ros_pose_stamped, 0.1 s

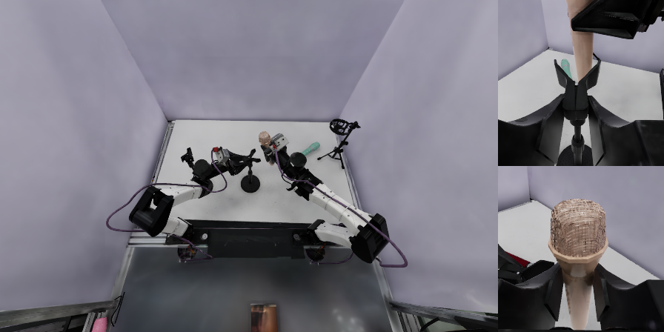R 323 -68 334, 82 57 5, 55 -81 20, 34. L 289 17 263, 37 -91 19, -93 -38 1, 25. Camera -168 -9 978, 51 2 -86, 1 -100 -1
right_pose: {position: {x: 0.3226, y: -0.0682, z: 0.3345}, orientation: {x: -0.633, y: -0.273, z: -0.710, w: 0.144}}
right_gripper: {position: 0.0342}
left_pose: {position: {x: 0.2889, y: 0.0174, z: 0.2626}, orientation: {x: 0.530, y: -0.351, z: 0.638, w: 0.435}}
left_gripper: {position: 0.0251}

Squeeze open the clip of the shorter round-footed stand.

right_pose: {position: {x: 0.3206, y: -0.0671, z: 0.3483}, orientation: {x: -0.617, y: -0.268, z: -0.725, w: 0.151}}
right_gripper: {position: 0.0000}
left_pose: {position: {x: 0.2890, y: 0.0173, z: 0.2626}, orientation: {x: 0.530, y: -0.351, z: 0.638, w: 0.435}}
left_gripper: {position: 0.0000}
